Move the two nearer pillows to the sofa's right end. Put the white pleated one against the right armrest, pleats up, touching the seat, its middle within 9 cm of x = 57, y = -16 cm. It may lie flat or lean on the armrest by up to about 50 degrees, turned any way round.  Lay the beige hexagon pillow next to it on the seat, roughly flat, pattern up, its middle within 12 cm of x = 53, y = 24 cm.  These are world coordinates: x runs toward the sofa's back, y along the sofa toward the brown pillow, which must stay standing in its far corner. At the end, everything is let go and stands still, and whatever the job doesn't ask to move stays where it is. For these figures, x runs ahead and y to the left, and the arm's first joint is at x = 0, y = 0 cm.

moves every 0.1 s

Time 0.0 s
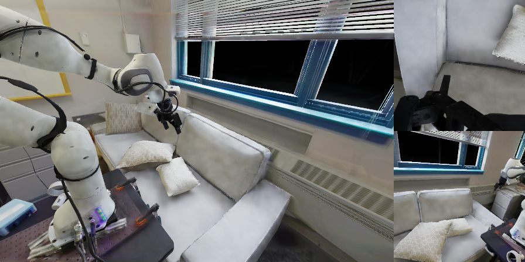C527 R474590416526596510429512570085e366505335

R501509510498494499500
R502517521496487498500
R503535540493475497500
R504549555490465495500
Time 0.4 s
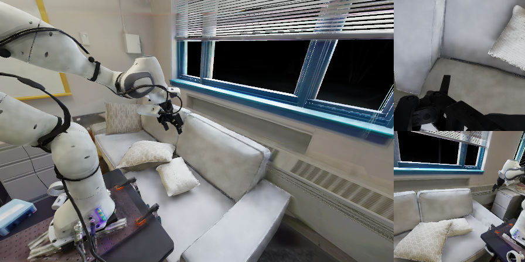C527 R474594423527596511421516559085e371502338

R506559564487459495500
R507564568486457495500
R509565570486456495500
R511564572486456495500
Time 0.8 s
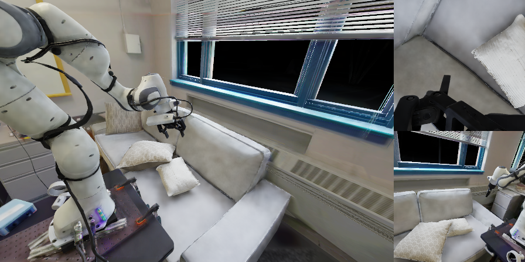C527 R475612441529595511405527518085e389495354

R512564573486456495500
R513565574486456495500
R513566575486455495500
R513567575486455495500
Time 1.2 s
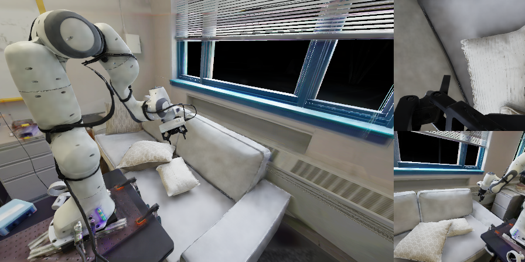C527 R476630460530595510410532471085e409497376

R513569575487456495500
R513570574487456495500
R513571574488456495500
R513571573488455494500
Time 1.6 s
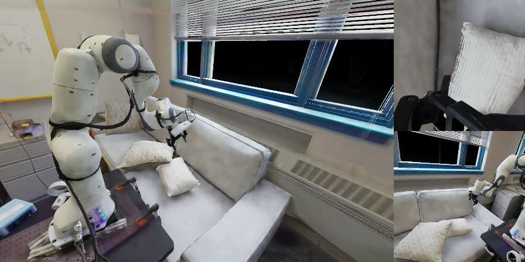C527 R478649479529595511433528431085e426508397

R513572572488455494500
R512573571488455494500
R512575570488455494500
R513576568488456493500
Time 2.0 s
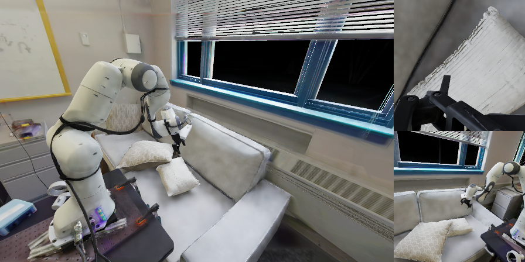C527 R479669497528595513473521406085e437526413

R514578565488456492500
R514579564488456492500
R513581560488456492500
R514583558488456492500
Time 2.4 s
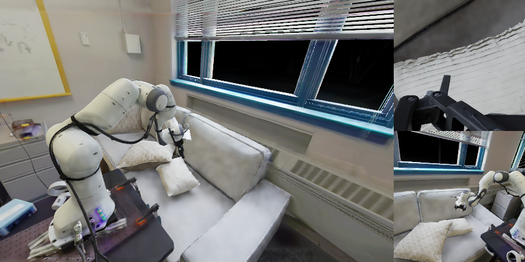C527 R481691513528595514518509402085e443550423

R513580550491465493500
R513577544494475495500
R513565534497486496500
R512553527498493496500
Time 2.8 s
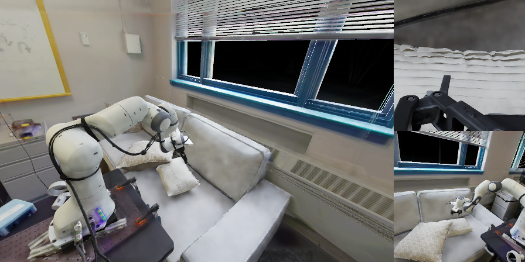C527 R482712523527595515542502409085e444574428

R510534520499497497500
R507518515
R505507510
R503502507
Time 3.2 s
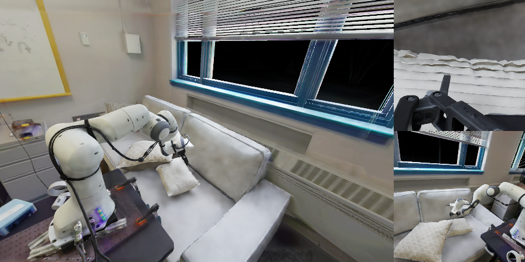C527 R484718526528595516544502410085e443584428

R502501504
R500502502
R499503501
R498503500
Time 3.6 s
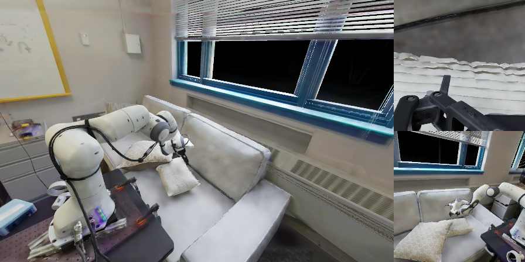C527 R484718527529595515544500410085e442585429

R499502500
hold
hold
hold
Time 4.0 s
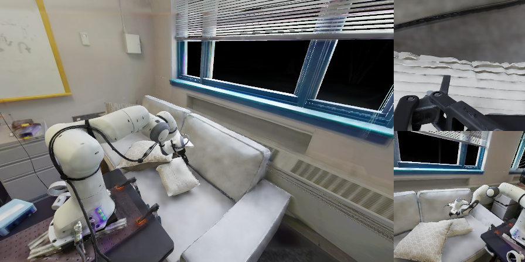C527 R484719527529595514544500410085e442587429

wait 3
R501508501
R502516503
R502524505500499500500
R502529507
R501532508
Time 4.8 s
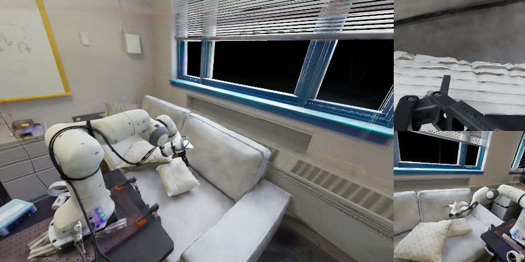C527 R484724527528595514545500411085e441593428

R502532508
R501529504
R501525500
R499520495
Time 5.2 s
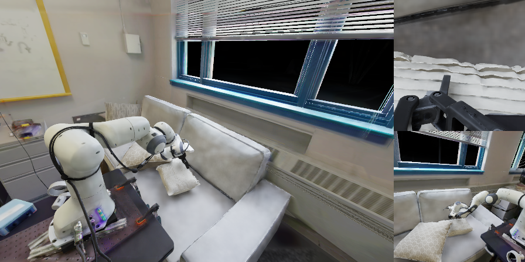C527 R485731528529595514545500411085e438603427

R494521488
R491520482
R489519476
R486519468e505476506
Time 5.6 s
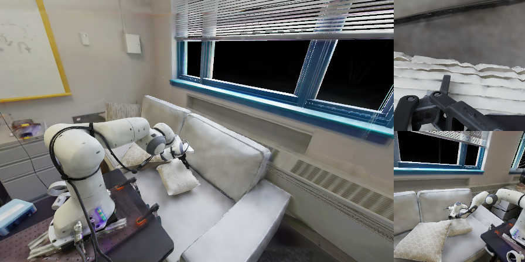C527 R485731528530594516546501411085e437603427

R482518459e507467508
R480517452498502503500
R478518446496504504500
R473519434495506506500
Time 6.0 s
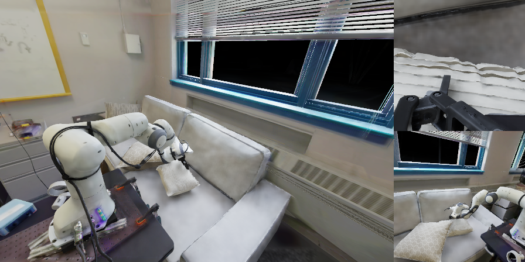C527 R484730526532593520548503412085e438597429

R469520425494507506500
R470520431494506506500
R466521426493506507500
R468521435493505507500
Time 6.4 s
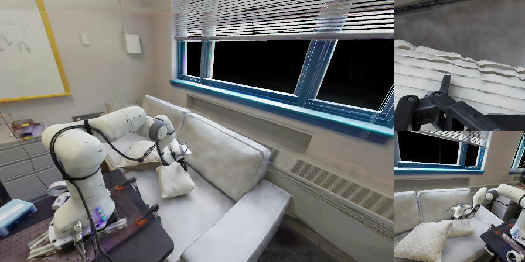C527 R482730518531593519545503411085e439589431

R464522430493506507500
R467522437494505506500
R463522431494506507500
R466522438494505506500
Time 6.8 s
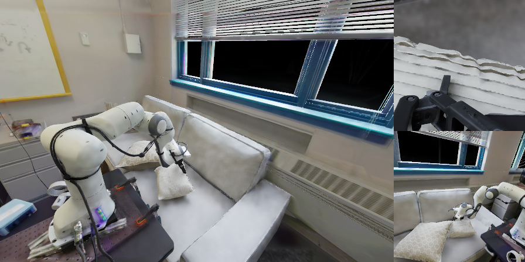C527 R480729511530594518543503410085e438583432

R461522431494506507500
R464523437494505507500
R459523430494505507500
R463523436494505507500
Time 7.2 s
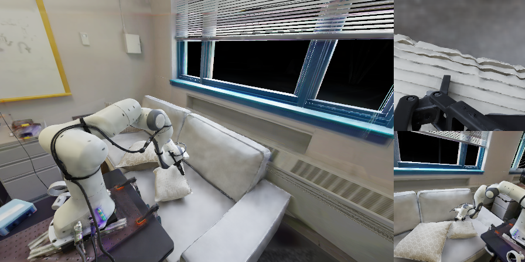C527 R477729506530594517541503409085e435579434

R466524442494505507500
R462524436493505508500
R464524440494505507500
R459524434494505508500e482494508
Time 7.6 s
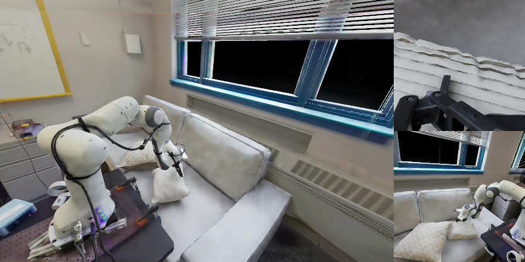C527 R474728501530594516540503408085e433576435

R462524439494505507500
R464525444494505507500
R463525441494506507500
R461525439494506508500
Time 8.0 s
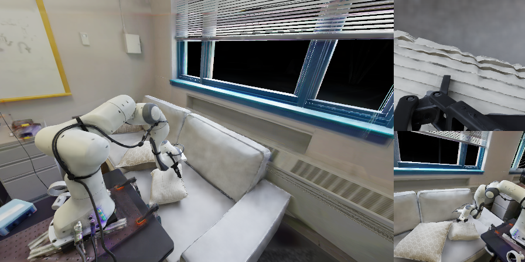C527 R472728497530594515539503408085e429574437

R463525441494506508500
R465525445494505508500
R464525444494506508500
R463525443495506508500
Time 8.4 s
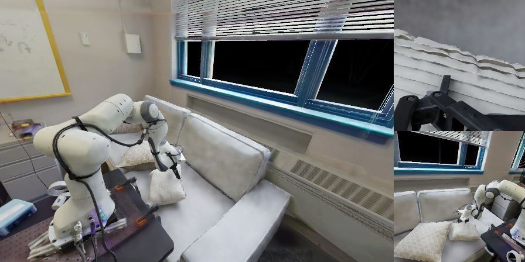C527 R470728494529595515538502408085e426573438

R462525442495506508500
R462526443494506508500
R463526444494506508500
R463526445494506508500
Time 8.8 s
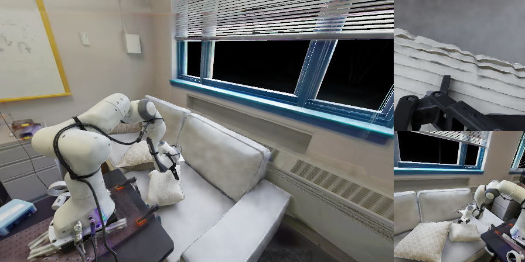C527 R468727491529595514537502407085e423572439

R463526445495506508500
R463526444495506508500
R465527447494506508500
R467527450494505508500
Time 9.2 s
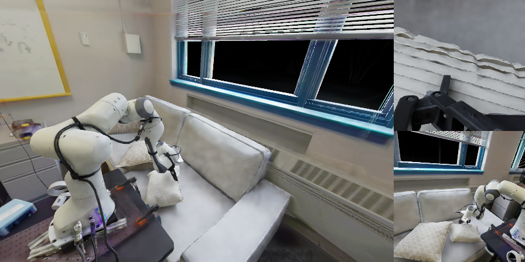C527 R466727488529595514537503407085e420572440

R469527453495505508500
R470527454495505508500
R470527454495505508500
R470527454495505507500
R470527454495505507500
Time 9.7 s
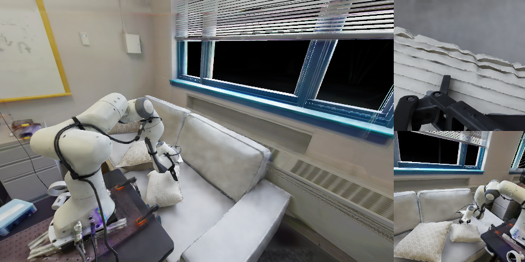C527 R466727488528595514537503407085e420572440

R470527454495505507500e497510501
R470528455495505507500e499510501
R471528456495504508500
R472528458495504508500
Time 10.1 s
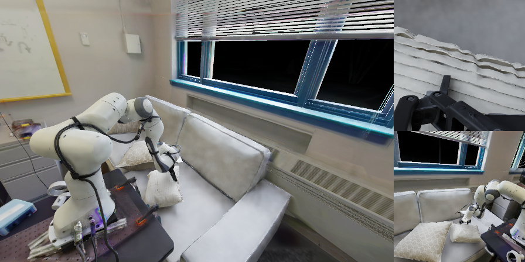C527 R465727487529595513536502407085e419572440

R473528459495504508500e501511500
R473528460495504508500e500511500
R473528460495504508500
R473527460495503507500
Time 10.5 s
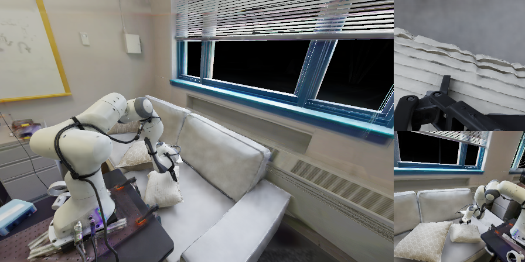C527 R466727487528595513535502406085e419572440

R472527460495503507500
R472527460495503507500
R472527460495503507500
R472527460495503507500
R473514463495503507500
R473502467495503507500
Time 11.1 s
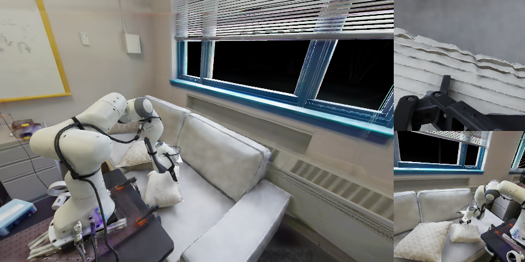C527 R465727486528595513535502406085e420570440

R461480472493505509500
R450460478491507511500
R431451483489508513500
R420444490489507513500
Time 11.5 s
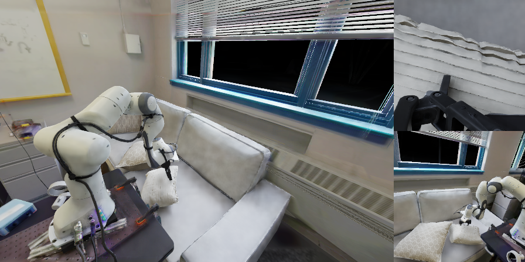C527 R453721485522597504528498404085e426560436

R414451490489507512500
R411462488488507511500
R411480485488508510500
R413494485488508510500
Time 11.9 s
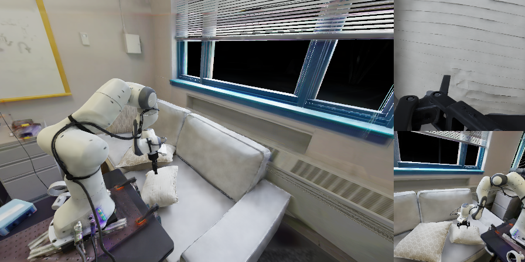C527 R426712486511599492521489403085e426550433

R420511488489508509500
R426525492489508508500
R437544498492507506500
R445560505495506504500
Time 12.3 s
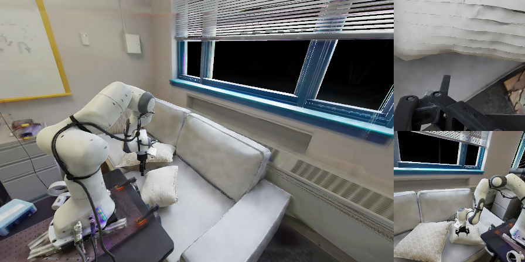C527 R403718484501598480516480403085e422556436

R461569509498504502500
R475572511499503500500
R489563512
R500553513501502498500
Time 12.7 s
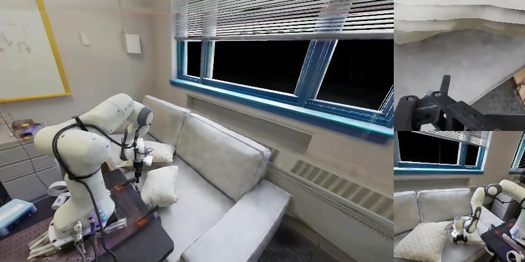C527 R393737484498598478515478403085e418574440

R505534512501502498500
R507518510501501498500
R506507508
R505501506
